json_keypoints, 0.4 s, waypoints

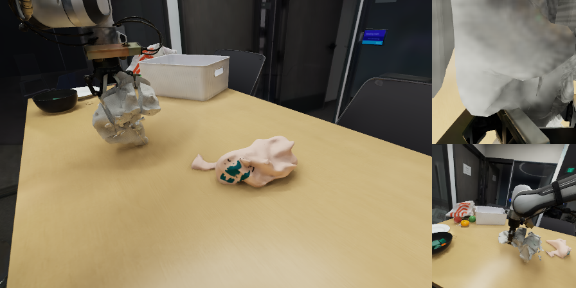R 573 387 109, -2 -1 -100, -94 35 2, 54. Camera 163 -325 344, 70 54 -46, 59 -81 -3
{"arm": {"points": [575.4, 388.1, 229.3, 607.7, 373.5, 108.8, 538.1, 399.5, 109.9]}}

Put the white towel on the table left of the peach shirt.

{"arm": {"points": [590.9, 438.7, 191.0, 606.8, 433.0, 70.9, 573.5, 445.9, 71.1]}}
